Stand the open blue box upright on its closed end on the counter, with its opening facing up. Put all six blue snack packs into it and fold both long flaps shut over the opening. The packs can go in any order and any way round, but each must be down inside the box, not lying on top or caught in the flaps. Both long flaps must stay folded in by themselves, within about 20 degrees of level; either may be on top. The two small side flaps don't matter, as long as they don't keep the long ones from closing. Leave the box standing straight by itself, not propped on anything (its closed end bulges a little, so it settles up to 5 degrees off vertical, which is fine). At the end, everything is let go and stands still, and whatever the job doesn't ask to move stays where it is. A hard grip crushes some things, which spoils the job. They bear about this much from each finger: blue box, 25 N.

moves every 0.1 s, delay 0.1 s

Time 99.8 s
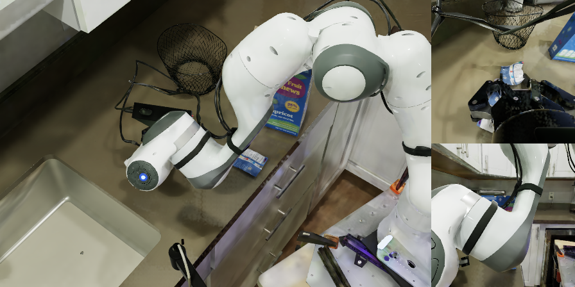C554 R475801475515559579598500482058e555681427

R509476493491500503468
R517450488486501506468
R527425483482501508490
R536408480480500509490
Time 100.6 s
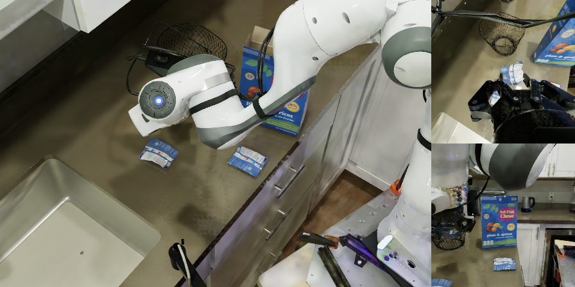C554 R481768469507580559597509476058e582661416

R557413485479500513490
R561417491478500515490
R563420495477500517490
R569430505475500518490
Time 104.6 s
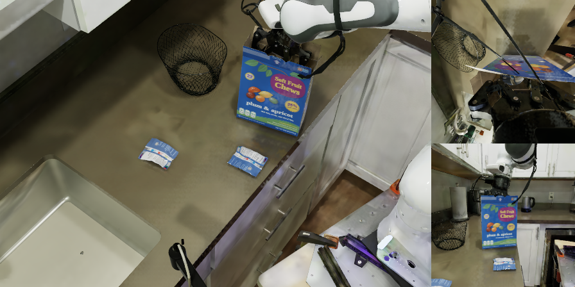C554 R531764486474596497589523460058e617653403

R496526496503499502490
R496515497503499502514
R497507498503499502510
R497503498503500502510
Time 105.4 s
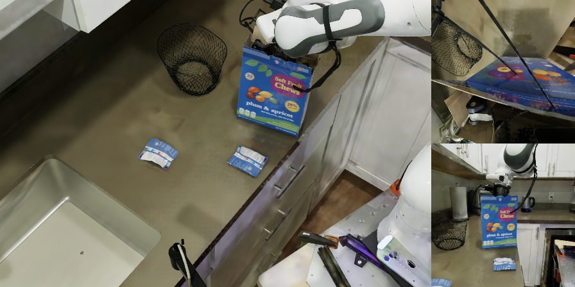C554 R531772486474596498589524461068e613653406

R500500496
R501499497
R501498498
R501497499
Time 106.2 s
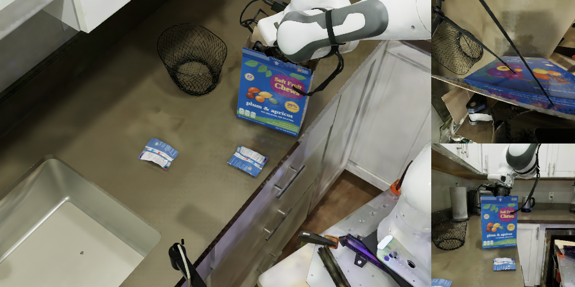C554 R530772485472596500589526461068e615653405

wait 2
R500489502
R500478502
R501455504
R503436505
R506423507
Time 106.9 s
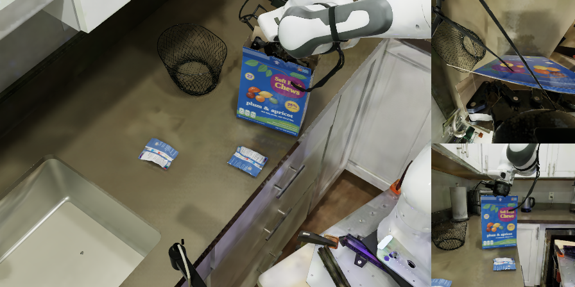C554 R529766485470596500588527462068e617653403

R509418508
R511420507500501496500
R511423506500501495500
R514447479501504487500
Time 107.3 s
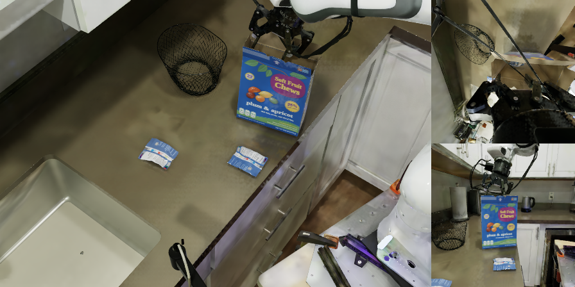C554 R529743486468595499588529463068e624654396

R517470453503508479500
R512499438505514472507
R507517435507518468507
R502533449508523467509
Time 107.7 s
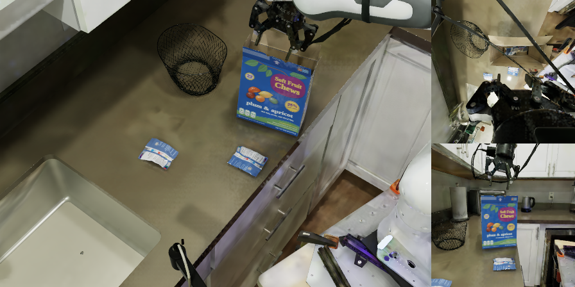C554 R530733472483599502589516458072e627656389

R498542463508526468500
R494547479508528469505
R489549489507529470500
R483547497507530471500
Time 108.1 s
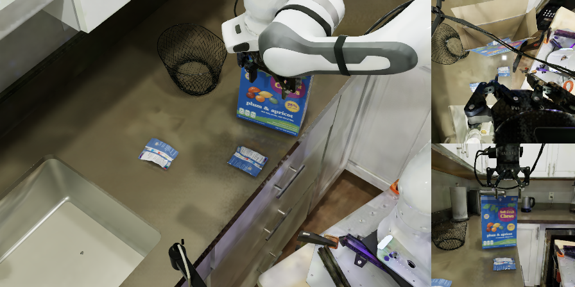C554 R529745456513599509579495439080e619655388

R478545501507530472500
R474544504507531473500
R473544506507531474500
R472543508507532474500
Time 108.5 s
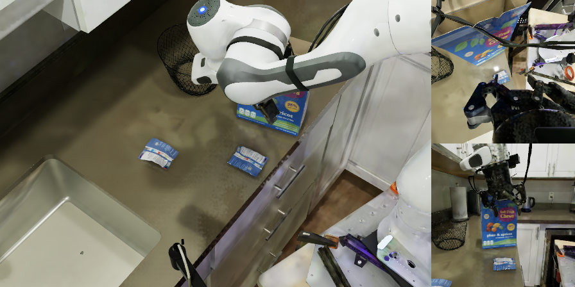C554 R525759451540591508555483419080e601654402

R472542510507532475500
R472541511508532475500
R473540511509532475500
R475539511510532475500
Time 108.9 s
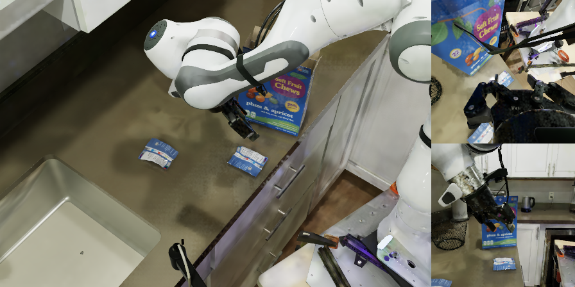C554 R520771451560580496523478405080e581662422

R476538512510532475500
R478536514511532476500
R480534514511532476500
R483529511510529478500
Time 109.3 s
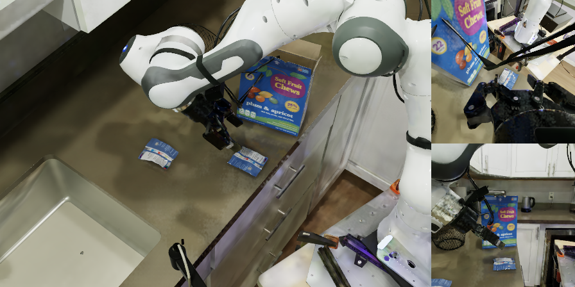C554 R515782452572567482490485402080e565677436

R485524508508527481500
R487517507507521485500
R490511506505516488500
R493505505504510491500
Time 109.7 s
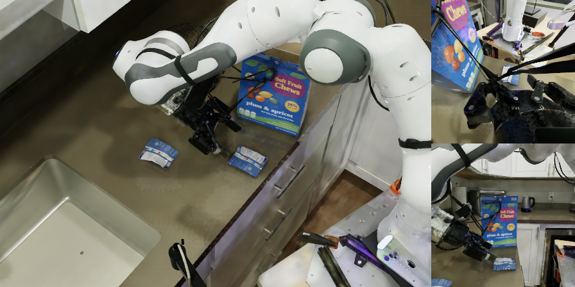C554 R512790453576557468465494406080e556690442

R495501504503507493500
R497499504502504495500
R498498503502503495500
R500499503502503496500
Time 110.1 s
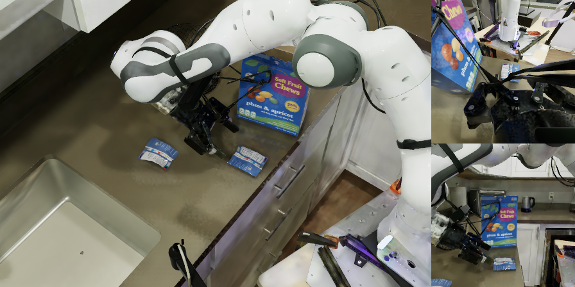C554 R510791454576555466461497408080e554694444

R501499503502503496500
R501501503501503497500
R501502503501502497500
R500501502
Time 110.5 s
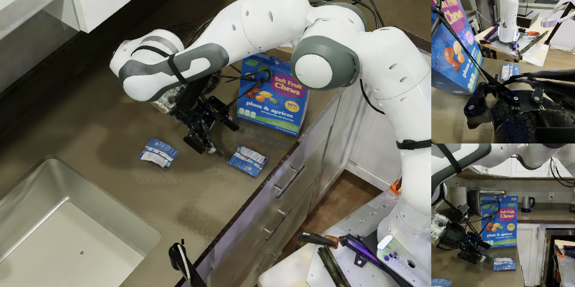C554 R511790454577553465459499409080e553696444

hold
hold
hold
hold
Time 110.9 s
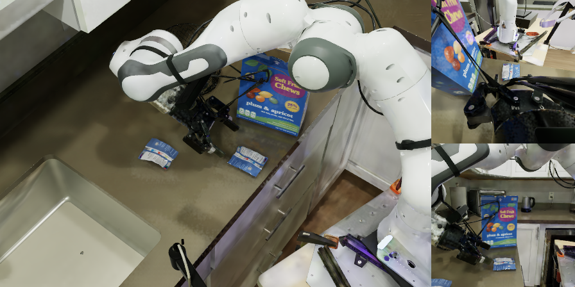C554 R510791455577552464458500409080e552697444

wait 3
R509509496
R516518491500499501500
R521526488
R523530487
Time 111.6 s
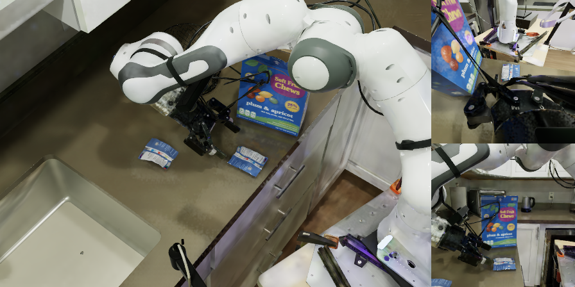C554 R512793453578551464458500409080e552697444

R520525490
R515518494
R510511497501500503500
R506507500501500503500
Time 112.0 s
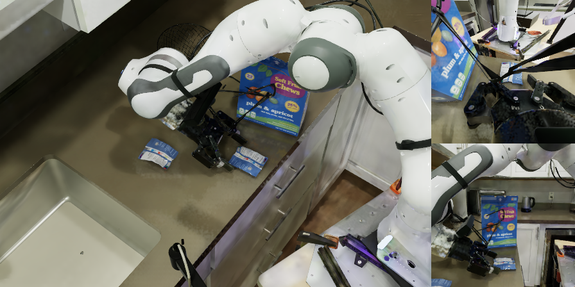C554 R516800450579550464459500409080e552697444

R504506500501500503500
R503506501501500504500
R503507500501500504500
R503507500501500503500
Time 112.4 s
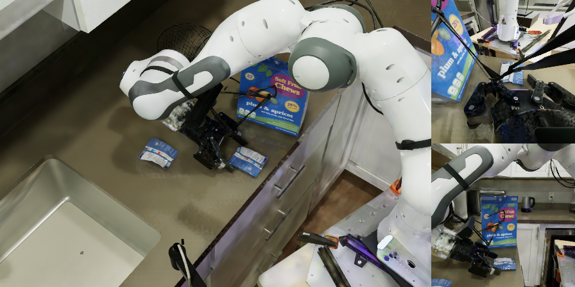C554 R517801450579550464459500409080e552697444

R503506500501500503489
R503507500501500503489
R503506501501500503476
R504507501501500503485
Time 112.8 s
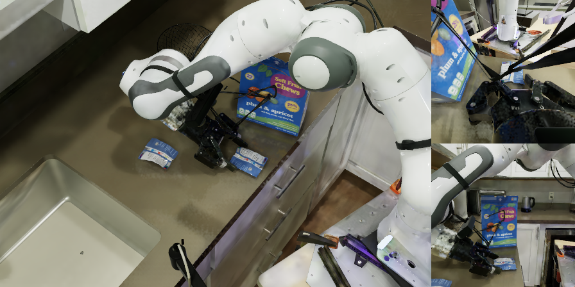C554 R516801450579550464459500409069e553697444

R504506500501500503460
R504506501501500503465
R502499495501500503465
R499492489501500503465
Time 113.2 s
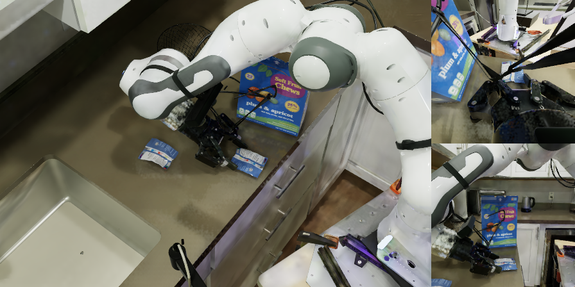C554 R516800450579550464459500409062e553696444

R498477479500497504490
R497463470500495506490
R506441470497486511490
R517423473495479515490
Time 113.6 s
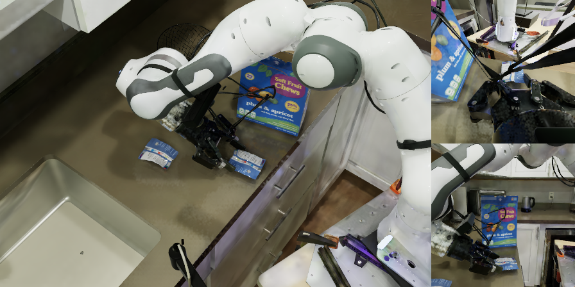C554 R514795446578552465461498408062e555692442

R528412480493473519490
R536409486492469521490
R541413492492468523490
R543420497493467523490
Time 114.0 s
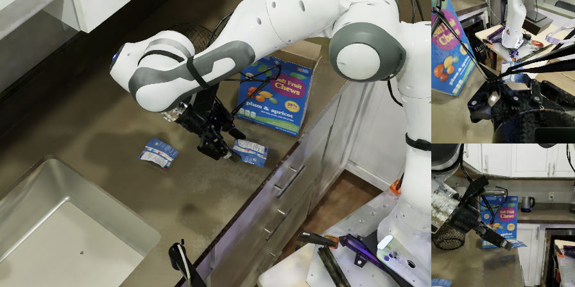C554 R516770438575563479484485402062e567674431

R541430501493467524490
R538438503493467525490
R535444505493468526490
R533448507493468526490
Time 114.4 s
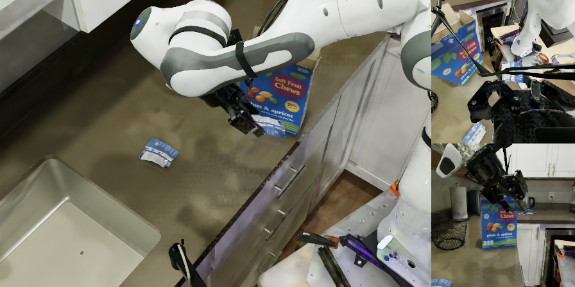C554 R524746437564577494519477405062e588658413

R531453512493468527490
R528457517494469527490
R525464523494469528490
R521468527494469528490
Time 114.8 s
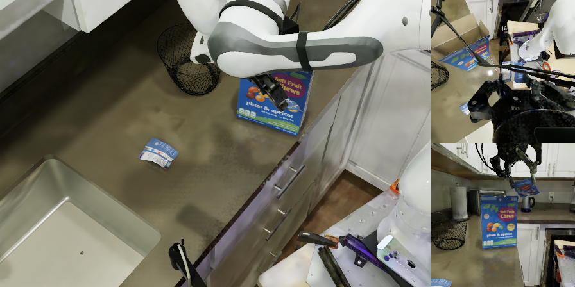C554 R531729440544590502550478417062e610654394

R517475534495469528490
R513480538495470529490
R507488549496471530490
R502494558496471530490
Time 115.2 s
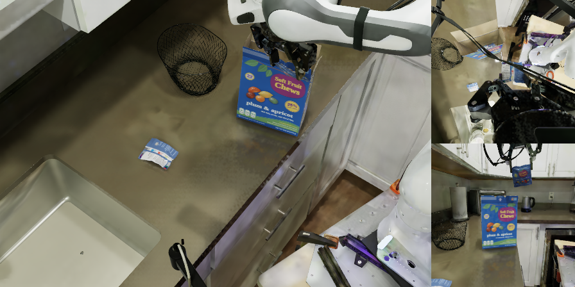C554 R536718450517598504575490435062e625656385

R495502571497474530490
R489509580497477529490
R484514577498483525490
R480516571499487520490
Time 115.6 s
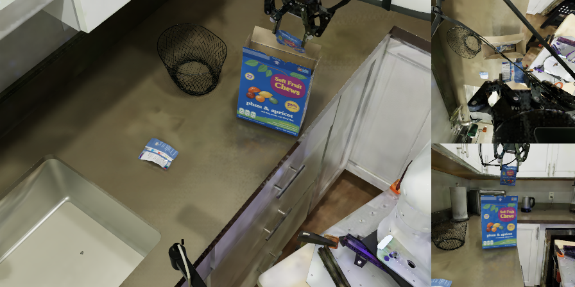C554 R538716471486599499588512453062e632657388

R479514553500491513490
R479510540501493509490
R482504525502495505490
R485500516503496503490
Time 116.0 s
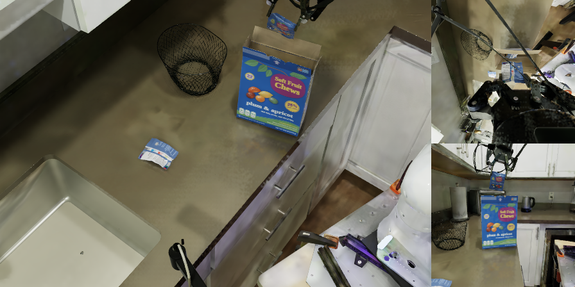C554 R535720486473596494588522458062e628655395

R489499510504496502490
R491498507504497502490
R493499506504497502490
R493500507503497502490
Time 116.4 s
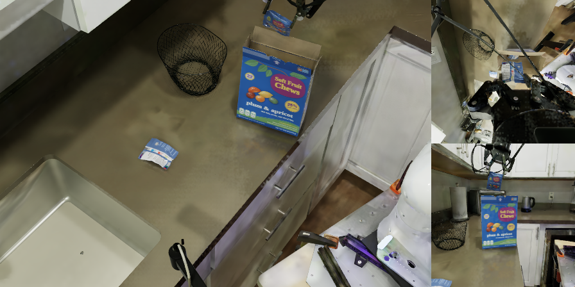C554 R533720488472596494588523459062e626654397

R495501505503497502490
R496502503
R498502502
R499502500
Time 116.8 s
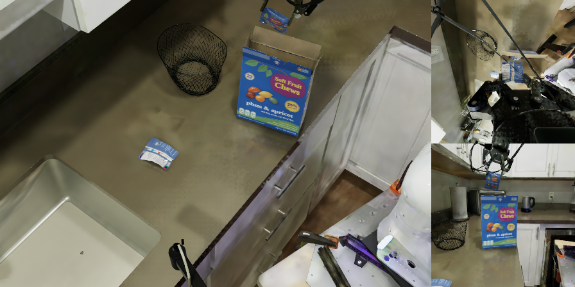C554 R532720489471595496589526462062e626654398

hold
hold
hold
hold
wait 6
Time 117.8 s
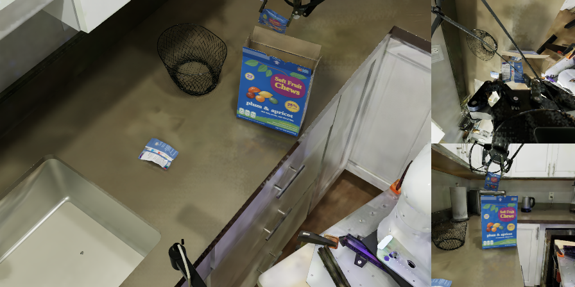C554 R532720489470595496589526462062e626654398

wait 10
R500508499
R500516499499500500490
R499532497
R499544496498500500490
R499553496
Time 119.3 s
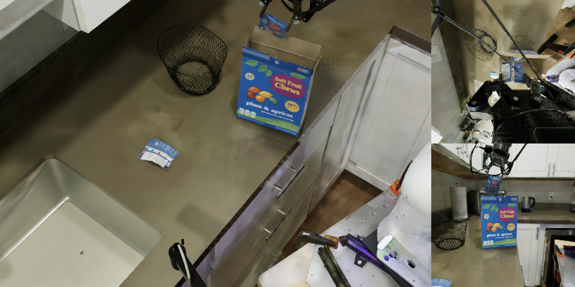C554 R532725489470595496588526461062e626654397

R498557497
R498558498
R497558498
R497558497
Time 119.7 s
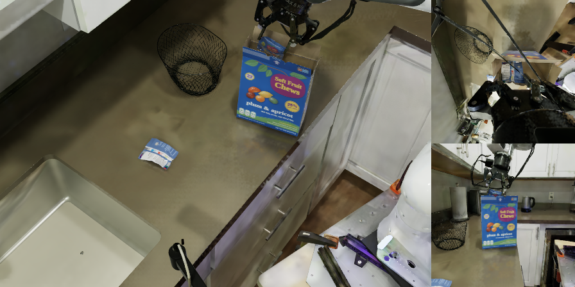C554 R532741487470595495588526460062e624654399

R496557497
R496551497
R495545497
R494533498
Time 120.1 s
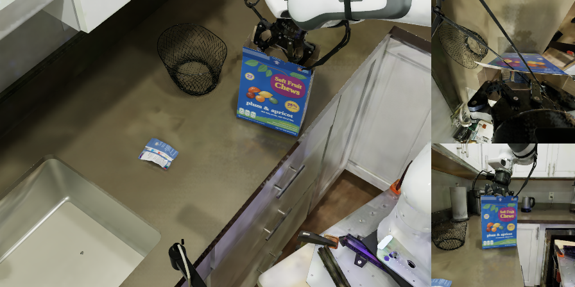C554 R532758486470595495588525459062e621653402

R493524498
R493513499500498500514
R493506499500498500510
R494503499500498501510
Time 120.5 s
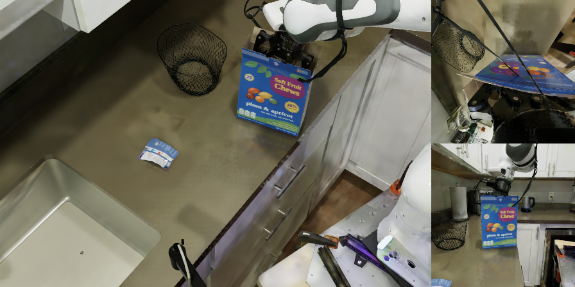C554 R532765486471595495588525459064e618653404

R494501499500497501505
R494501499
R494501499
R495501499
